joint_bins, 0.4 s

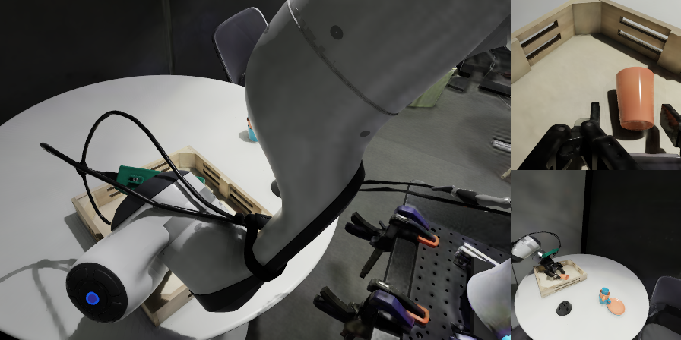R joints 34 47 -7 -101 -59 120 -36, 606 121 26, 29 -76 -58, -93 -36 0, 57. Camera 323 442 542, 30 -67 -68, -87 -48 10

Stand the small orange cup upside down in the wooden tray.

127 128 129 128 134 124 130 175
